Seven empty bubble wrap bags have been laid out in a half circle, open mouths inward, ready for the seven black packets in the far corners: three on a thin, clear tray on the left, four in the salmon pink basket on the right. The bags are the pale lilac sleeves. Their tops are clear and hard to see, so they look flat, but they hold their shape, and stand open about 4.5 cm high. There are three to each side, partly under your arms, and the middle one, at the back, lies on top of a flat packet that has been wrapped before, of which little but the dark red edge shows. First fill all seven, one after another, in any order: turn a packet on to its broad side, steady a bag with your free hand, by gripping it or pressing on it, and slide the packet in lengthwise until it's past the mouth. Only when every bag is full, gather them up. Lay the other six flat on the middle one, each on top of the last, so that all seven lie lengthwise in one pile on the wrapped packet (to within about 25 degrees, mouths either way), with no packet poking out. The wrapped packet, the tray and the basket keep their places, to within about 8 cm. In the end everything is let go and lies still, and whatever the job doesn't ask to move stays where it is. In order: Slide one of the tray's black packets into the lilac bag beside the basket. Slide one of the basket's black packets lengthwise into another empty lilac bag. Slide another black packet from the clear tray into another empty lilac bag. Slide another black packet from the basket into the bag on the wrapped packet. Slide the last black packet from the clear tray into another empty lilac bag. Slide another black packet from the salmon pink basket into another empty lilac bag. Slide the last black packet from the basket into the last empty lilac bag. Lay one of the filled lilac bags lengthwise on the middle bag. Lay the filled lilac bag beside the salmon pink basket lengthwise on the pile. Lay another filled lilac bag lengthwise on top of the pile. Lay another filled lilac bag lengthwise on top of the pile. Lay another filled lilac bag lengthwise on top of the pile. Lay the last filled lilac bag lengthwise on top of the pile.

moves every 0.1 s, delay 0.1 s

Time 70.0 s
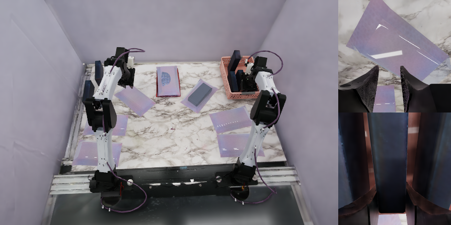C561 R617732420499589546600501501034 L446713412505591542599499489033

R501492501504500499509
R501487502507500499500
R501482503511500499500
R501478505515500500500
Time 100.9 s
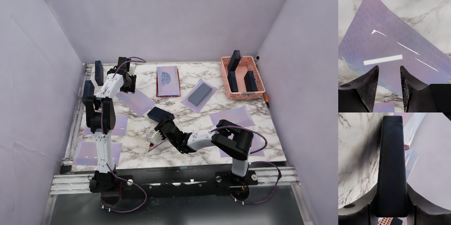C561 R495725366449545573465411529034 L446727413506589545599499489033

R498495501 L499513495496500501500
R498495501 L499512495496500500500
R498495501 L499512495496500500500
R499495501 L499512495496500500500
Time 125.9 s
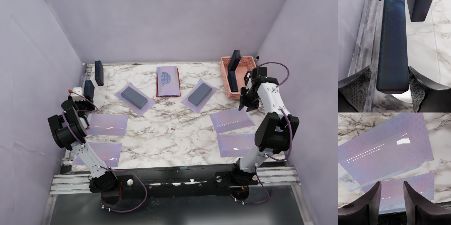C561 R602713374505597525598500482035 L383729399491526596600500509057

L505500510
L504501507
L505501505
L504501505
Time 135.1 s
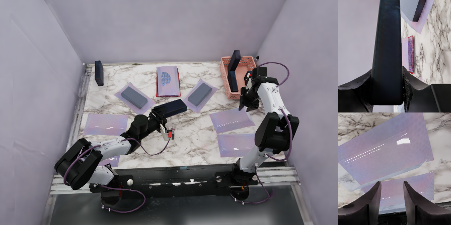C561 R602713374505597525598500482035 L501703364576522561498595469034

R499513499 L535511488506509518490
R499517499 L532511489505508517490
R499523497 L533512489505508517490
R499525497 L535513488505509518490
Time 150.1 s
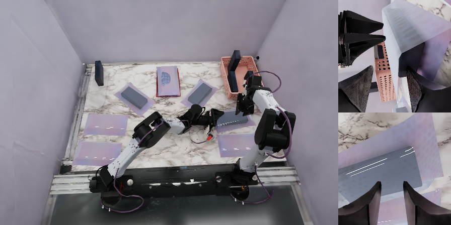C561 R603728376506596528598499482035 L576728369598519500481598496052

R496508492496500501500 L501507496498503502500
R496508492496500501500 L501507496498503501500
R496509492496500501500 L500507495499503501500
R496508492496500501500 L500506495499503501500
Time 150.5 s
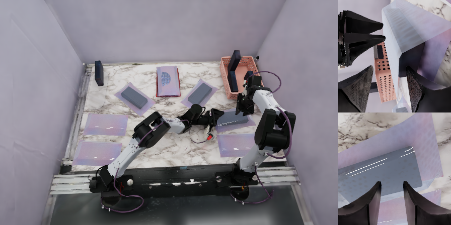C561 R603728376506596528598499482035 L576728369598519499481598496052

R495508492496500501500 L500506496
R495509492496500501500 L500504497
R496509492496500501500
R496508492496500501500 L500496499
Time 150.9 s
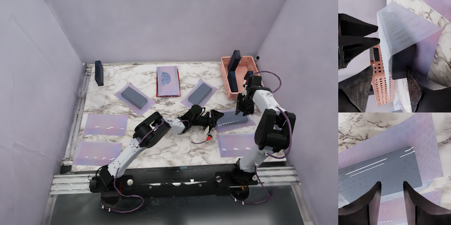C561 R603728376506596528598499482035 L576730368598521497479598495052

R496508492496500501500 L500496500
R496509492496500501500 L500496501
R496509492496500501500 L485497497
R495509492496500501500 L471497494
R495509492496500501500 L457498489
R496508492496500501500 L462494494
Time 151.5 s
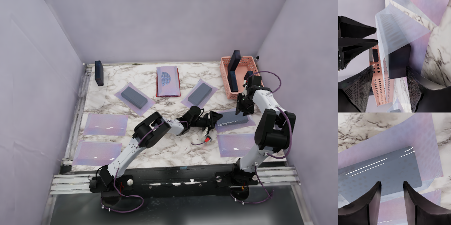C561 R603728376506596528598499482035 L573731366598521496479598495051

R496508492496500501500 L460487498
R496508492496500501500 L459481499
R496508492496500501500 L453475495
R495508492496500501500 L458462502499497498500
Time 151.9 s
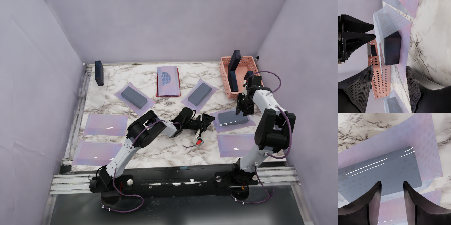C561 R603728376506596528598499482035 L562732363597523495477597493051

R495508492496500501500 L465450509498495495500
R496508492496500501500 L472445514497494494500
R496509492496500501500 L471455521490491495500
R496508492496500501500 L470469528483488496500
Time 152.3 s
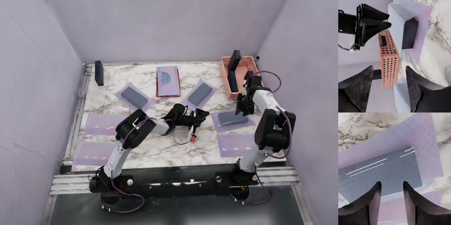C561 R603728376506596528598499482035 L553718365598518499482598493051

R496509492496500501500 L474486524483489498500
R496509492496500501500 L473491527480488498500
R496508492496500501500 L473487530479486496500
R495508492496500501500 L478486525483488497500
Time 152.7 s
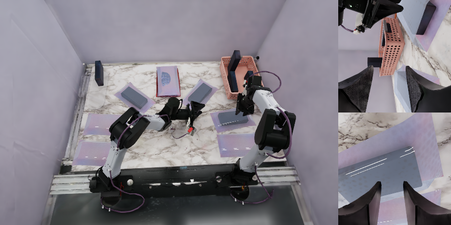C561 R603728376506596528598499482035 L548713372599516505486596477051

R496508492496500501500 L475481532483486495500
R496509492496500501500 L474478536482484494500
R495508492496500501500 L472477543480481493500
R495508492496500501500 L469476549478479492500
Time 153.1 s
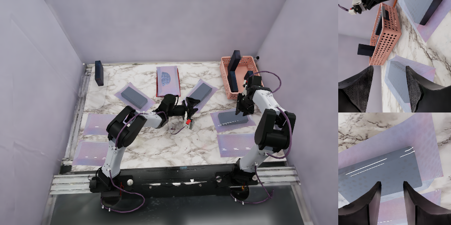C561 R603728376506596528598499482035 L542712379598515512491591460051

R496494493497500501500 L470477546480480492500
R497479494 L472479541481482493500
R498465496498500501500 L475482535483483494500
R499452502501500500500 L476483534483484494494
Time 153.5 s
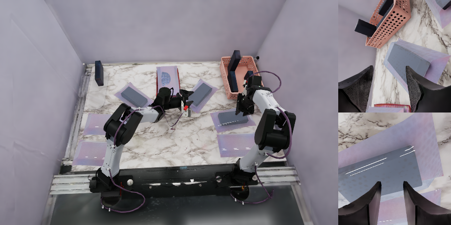C561 R603727375506596527598499482035 L536709390596513524503582443051

R500442512506500499500 L475483534484484494494
R501441514507500499500 L475484535484484494495
R500447522511499498500 L473485536484483494500
R500454530514498498500 L473487536483483494500
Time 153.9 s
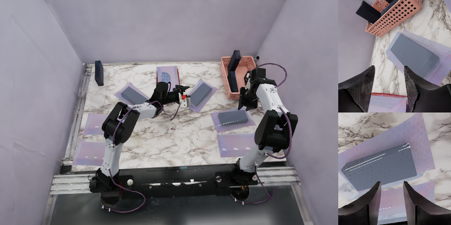C561 R603715379506595530598499482035 L531706398594513533514573433045

R499463533515498498500 L474490533484484495500
R499467540518498498508 L474493534483484495494
R500470549520497497508 L473496535482483495494
R499473551521497497506 L474498534482484496495
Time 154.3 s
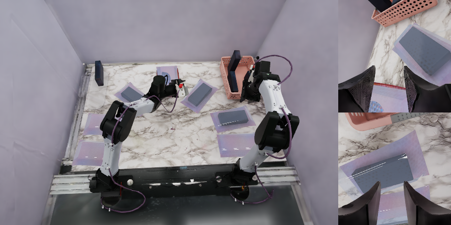C561 R604708386507591540598500482039 L526702406590513541525563426042

R499473556522497497506 L473502535481484496500
R499471558524497496506 L472507535480484496500
R500468557524497496500 L473510533481484497500
R500466560525497496506 L472510533480484497494
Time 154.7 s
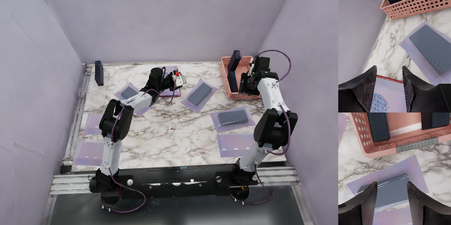C561 R605706398508585552599500484048 L521699415586515548535550421040

R500464561526496496506 L472508533480483496494
R500464559526496496500 L474506532481484496495
R500463559526496496506 L472509533481484496500
R499460561527496496506 L471511533480483496500
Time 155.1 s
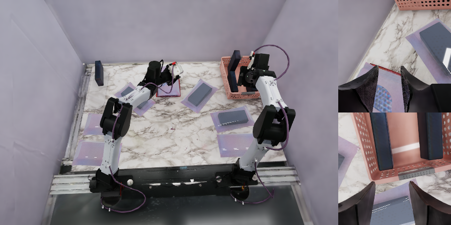C561 R605703411509575565599501485054 L517698423581519555546537419034

R499459559526496496500 L472514531481484497500
R499458560527496495500 L471516531481484497500
R498458559527496495500 L472517530481484497500
R498458557527496495500 L472516529482484497500
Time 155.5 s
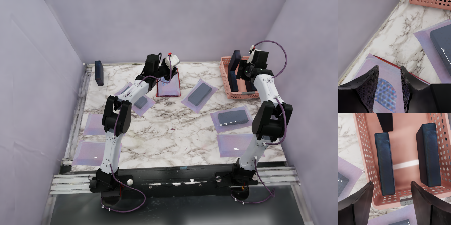C561 R606701424509564576599501487059 L512699431576525560556523420034

R497460545522497496500 L476515521485487498500
R498466539519497497500 L477515518487488498500
R498470534516498497500 L480513516489489498500
R498473533515498497500 L481510517491490498500
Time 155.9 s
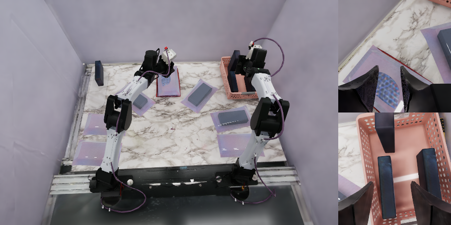C561 R607699434509554584599501489059 L508701437572531563563511423034

R497477530513498497500 L481509517492490499500
R496477526512498497500 L481509515493491499500
R496474524512498497500 L482508514494491500500
R496472523512498498500 L483508512494492500500
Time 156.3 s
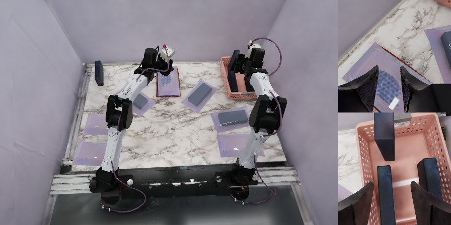C561 R607702439509551585599500489059 L506702440570533564566505425034

R497471523512498498500 L483507513495492500500
R497472523512498498500 L483507513495492500500
R496473521511498498500 L483507512496492500500
R496473517510498498500 L484506510497493500500
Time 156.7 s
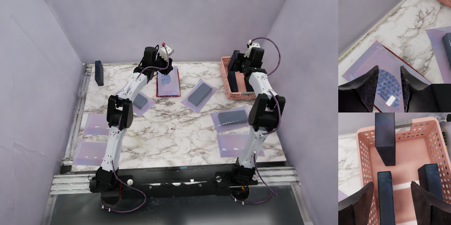C561 R607703442509549587599500490059 L505703441568535564568502427034

R496471515510498498500 L485506509498494500500
R496470513510499498500 L486504508499494501500
R496469513510499498500 L487504509499494501500
R496470513510499498500 L487503509499495501500
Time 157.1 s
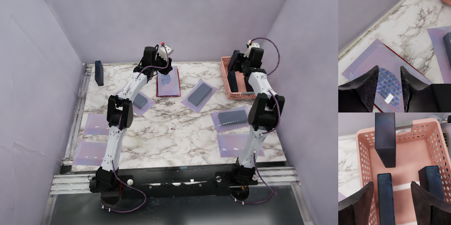C561 R607703443508548587599501490059 L505703441568537564569500427034

R496473511508499498500 L488503508500495500500
R497481507506499498500 L491503505500497500500
R499490503 L495502502
R501498499 L500502500
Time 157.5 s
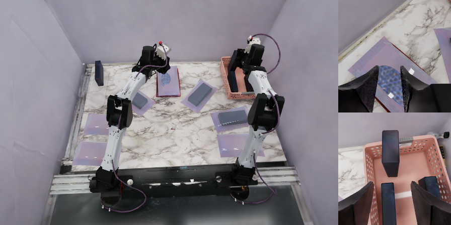C561 R606696446508541591600500491059 L501704444564537567572500431034

R502500498 L503502498
R501501498 L503502498
R501501498 L503502498
L503499499
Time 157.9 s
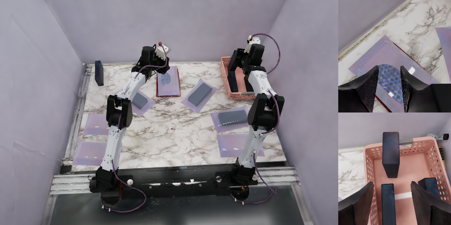C561 R606696447508541591600499492059 L501705444564538567572500431034

R501500498 L503495500
L503495500
L503495499
L503496499
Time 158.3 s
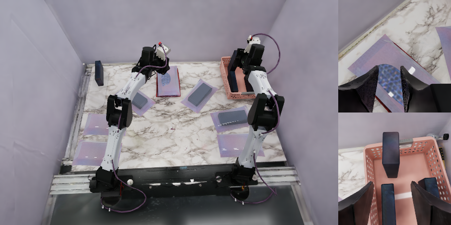C561 R606696447508541591600499492059 L501705444564538567572500431034

L503497499
L502497499
L502497499
L502497499
L502497499
L501497499
L501497499
L500497500
R499512507498500501500 L500498500
R499524515498500502500 L500498500
R500531523497500502500 L501498499
R501538530497500502500 L501498499
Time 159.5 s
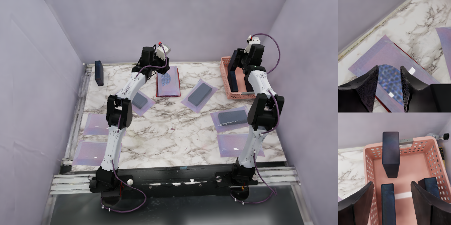C561 R606696447508541591600499492059 L501705444564537567572500431034

R501540530496500502500 L500497500
R500535525496500502500 L500498500
R499527521497500502500 L500498500
R499517520 L501498499
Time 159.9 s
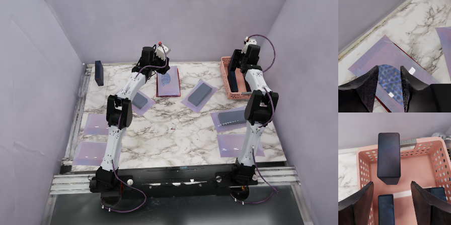C561 R607705455508544590600499492059 L501705444564537567572500431034

R499512518500500501500 L501498500
R499511516 L500498500
R498514514500500500500 L500498500
R499515514 L500498500
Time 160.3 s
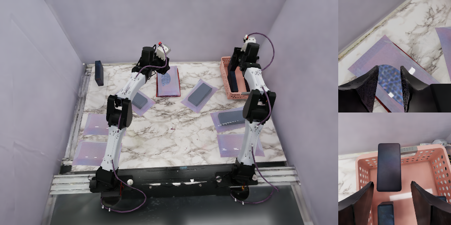C561 R607705459508542590600499492059 L501705444564537567572500431034

R499515514500500500500 L500498500
R499515514
R499515510 L500498500
R499514508 L500498500
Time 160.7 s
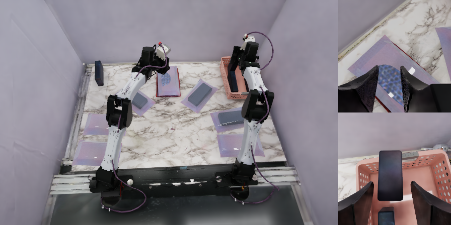C561 R607705462507541591600499492059 L501705444564537567572500431034

R499515505
R499514505
R499514505 L500498500
R499514505
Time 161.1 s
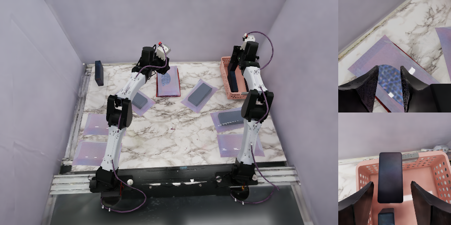C561 R607705463507541591600499492059 L501705444564537567572500431034

R499514504
R499511502
R500504501
R500497501
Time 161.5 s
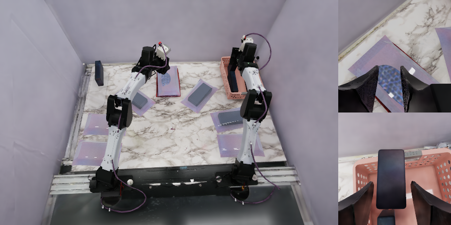C561 R607710464507543590600499492059 L501705444564537567572500431034

R501493501
R500495500
R500497500
R500497500
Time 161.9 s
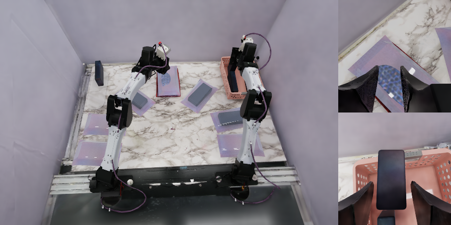C561 R607710464507543590600499492059 L501705444564537567572500431034

R500497500
R500497500
R500497500
R500497500
R500497500
R500497500
R500498500
R500497500
R500498500
R500498500
R500498500
R500498500501500500460
R500498500501500500460
R500499499501500500460
R500499499501500500468
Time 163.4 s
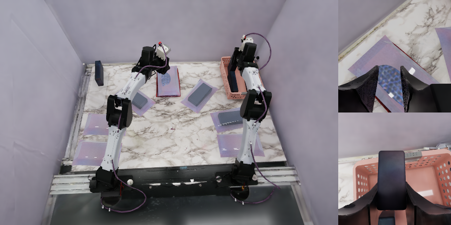C561 R607709464507542590600499492034 L501705444564537567572500431034

R500499499500500500468
R500499499500500500468
R500479495502500500490
R500458491504500500490
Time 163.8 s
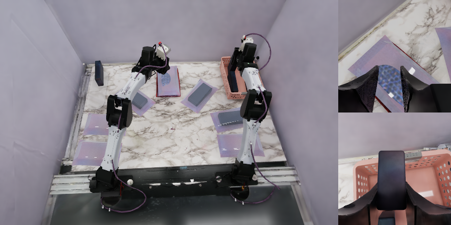C561 R607709464507541591600499492034 L501705444564537567572500431034

R499438488506500500490
R499419486509499499490
R499426490510499499490
R499422490511500499490
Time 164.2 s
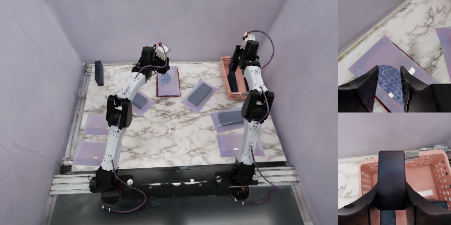C561 R606701461507541591600499492034 L501705444564537567572500431034

R498423489511500499490
R498422486511500499490
R498412484513500499490
R499422487513499499490
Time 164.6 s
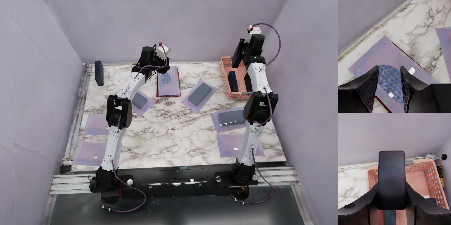C561 R606687458508536593600499492034 L501705444564537567572500431034

R499435492512499499490
R499455495509500500490
R499471498506500500490
R499477499505499500490
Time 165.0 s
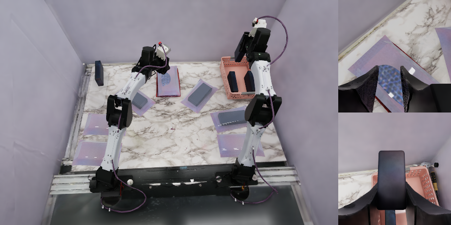C561 R606674456508529595600499492034 L501705444564537567572500431034

R500477500505499500490
R500478500505500500490
R499480500504499500490
R500489500
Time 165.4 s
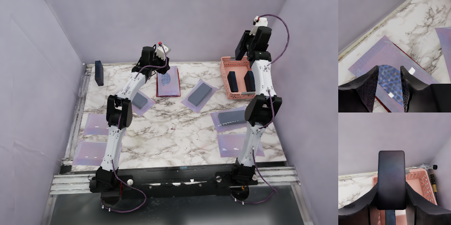C561 R606670456508527596600499492034 L501705444564537567572500431034

R499496499
hold
R500503499
R501503499
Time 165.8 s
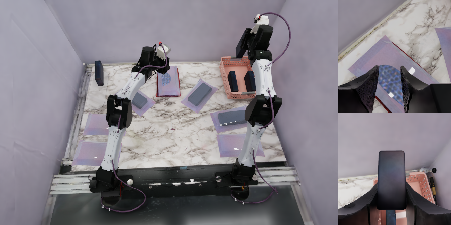C561 R605668456507525597600499493034 L501705444564537567572500431034

R501503499
R501502500
R501502500
R502502500
R502501500
R502502500
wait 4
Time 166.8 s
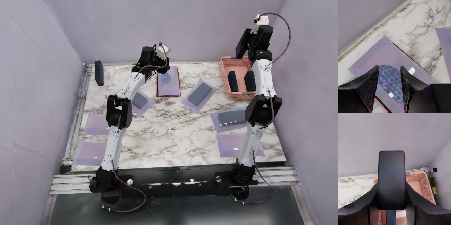C561 R605668456507525597600499493034 L501705444564537567572500431034

hold
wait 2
R489504489499498500490
R479507478499495500490
R469507469499492500490
